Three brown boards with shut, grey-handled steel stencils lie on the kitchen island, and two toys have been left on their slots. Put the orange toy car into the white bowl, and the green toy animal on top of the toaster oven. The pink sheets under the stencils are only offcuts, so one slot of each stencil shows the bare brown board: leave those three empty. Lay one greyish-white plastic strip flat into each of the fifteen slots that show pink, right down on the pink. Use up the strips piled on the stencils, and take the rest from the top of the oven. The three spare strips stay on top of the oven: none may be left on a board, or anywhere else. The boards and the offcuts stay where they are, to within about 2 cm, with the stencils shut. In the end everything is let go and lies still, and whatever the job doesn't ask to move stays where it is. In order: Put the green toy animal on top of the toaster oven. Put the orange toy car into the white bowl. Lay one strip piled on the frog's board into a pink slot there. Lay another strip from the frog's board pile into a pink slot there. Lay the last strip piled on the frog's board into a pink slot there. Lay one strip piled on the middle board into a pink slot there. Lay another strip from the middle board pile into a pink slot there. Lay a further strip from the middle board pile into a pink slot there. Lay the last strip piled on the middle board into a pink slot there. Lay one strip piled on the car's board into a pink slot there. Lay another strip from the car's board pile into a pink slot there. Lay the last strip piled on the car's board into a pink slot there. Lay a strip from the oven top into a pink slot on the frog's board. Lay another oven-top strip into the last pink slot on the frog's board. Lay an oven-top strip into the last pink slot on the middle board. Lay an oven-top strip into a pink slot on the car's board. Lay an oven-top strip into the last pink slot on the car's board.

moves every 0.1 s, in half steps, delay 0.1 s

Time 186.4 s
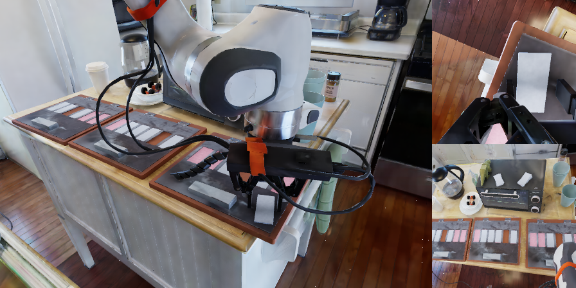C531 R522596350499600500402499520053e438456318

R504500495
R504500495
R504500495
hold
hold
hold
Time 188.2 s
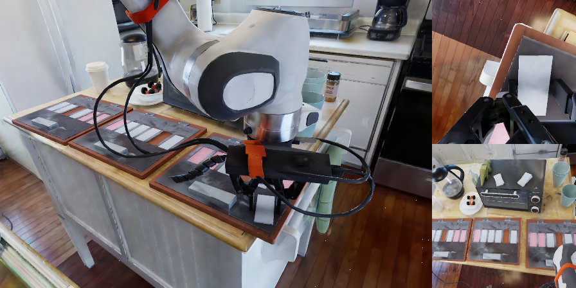C531 R522597349500600500402500521048e438456318

hold
R500496500
R498496499
R498496499
R498496499
R498496499
R498496499
R498496499
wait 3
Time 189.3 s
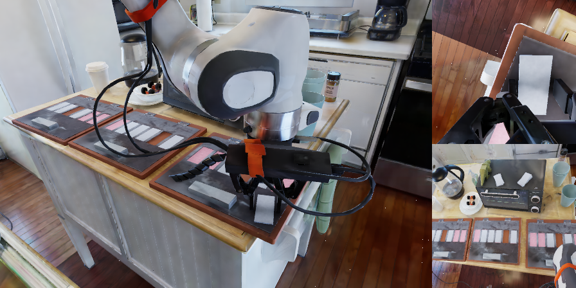C531 R522597349500600500402501522048e437456318

hold
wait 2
R500502500500500500482
R500502500500500500482
R500502500500500500484
R500502500500500500494
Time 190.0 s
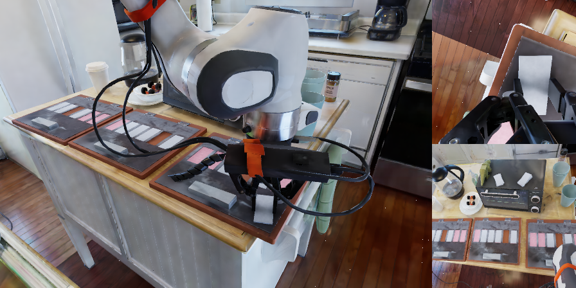C531 R522597349500600500402500522036e437456318

hold
hold
R502488501500504500467
R502476501500508500467
R515456518500518500467
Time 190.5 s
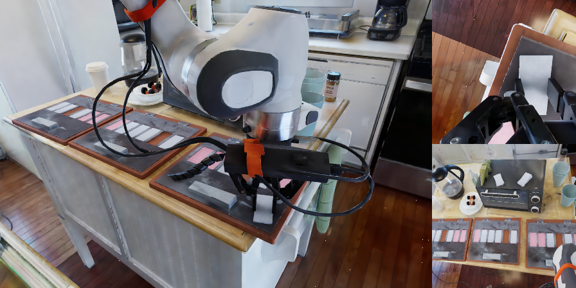C531 R522596349500600500403500522034e437455319

R524440536499524502490
R538446557499528502490
R551458574499530504490
R556482578499530504490
R556502570501528504490
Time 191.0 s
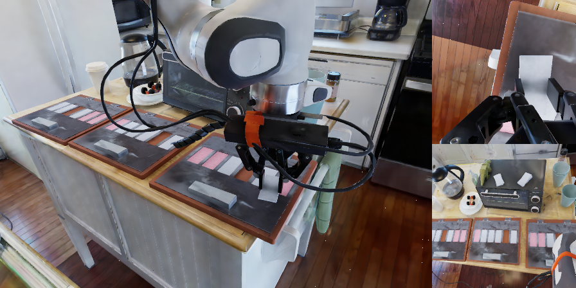C531 R525589355502600500407502535033e435453322

R555518557501524504490
R543526534501516504490
R535536521501514504490
R530538512501514504490
R528540510501512504490
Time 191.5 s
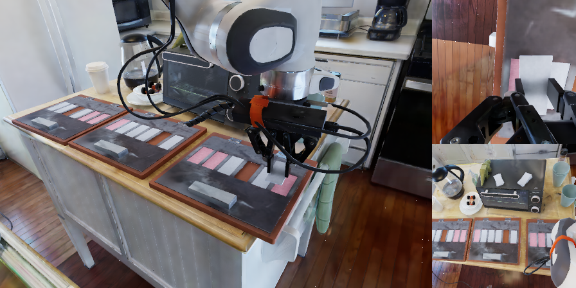C531 R531588366502600500412502548033e439457327

R528536512501510504490
R526534511501510504490
R524530510499508504490
R521530507
R518532502
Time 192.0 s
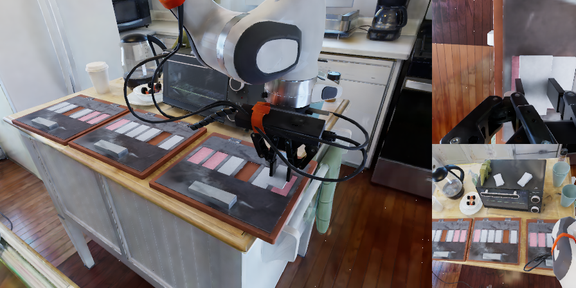C531 R533592368501600500416501554033e443460328

R517532500
R518526498
R518522498
R517518500
R517516500
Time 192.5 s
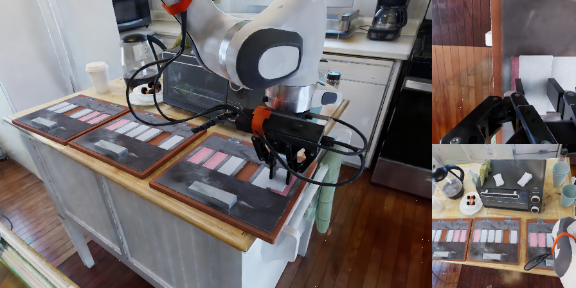C531 R533594368500600500416500554033e444462328

R517514500
R517514500
R514514496
R510512497
R505508498
